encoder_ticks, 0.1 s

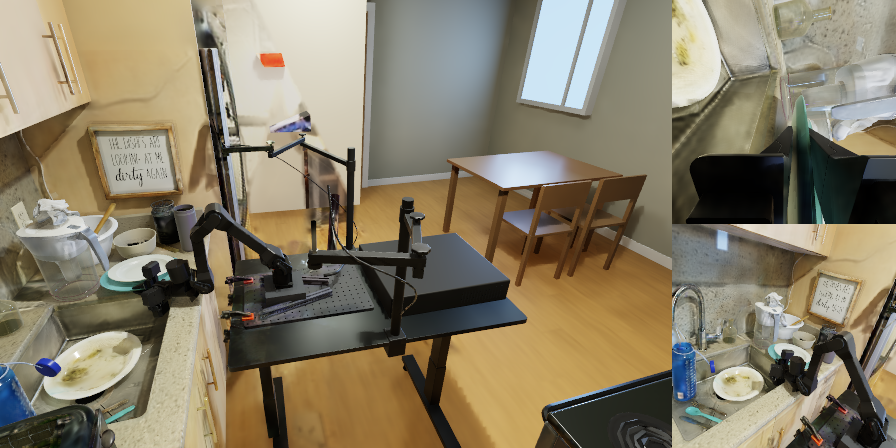R joints 5 132 43 83 24 -78, 491 -27 202, 94 -32 -10, 4 -19 98, 7. Camera 62 1079 936, -21 -87 -45, -97 23 0
2105,3552,2541,2990,2318,1163,7

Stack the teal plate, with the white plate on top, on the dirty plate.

2110,3542,2535,2988,2319,1131,0
